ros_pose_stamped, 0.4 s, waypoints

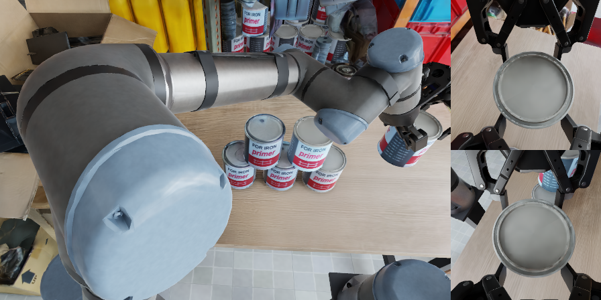R 380 -446 220, -19 46 -87, 93 37 -1, 76. L 349 -370 223, 18 -47 -86, -93 -37 0, 77. Camera -109 4 754, 60 6 -80, 6 -100 -3
right_pose: {position: {x: 0.3797, y: -0.4455, z: 0.2204}, orientation: {x: -0.543, y: -0.799, z: -0.143, w: 0.216}}
right_gripper: {position: 0.0763}
left_pose: {position: {x: 0.3491, y: -0.3699, z: 0.2232}, orientation: {x: 0.799, y: -0.541, z: 0.215, w: 0.147}}
left_gripper: {position: 0.0766}

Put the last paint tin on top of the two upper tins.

right_pose: {position: {x: 0.3736, y: -0.4161, z: 0.2473}, orientation: {x: -0.584, y: -0.768, z: -0.160, w: 0.210}}
right_gripper: {position: 0.0760}
left_pose: {position: {x: 0.3525, y: -0.3436, z: 0.2522}, orientation: {x: 0.766, y: -0.586, z: 0.210, w: 0.161}}
left_gripper: {position: 0.0764}
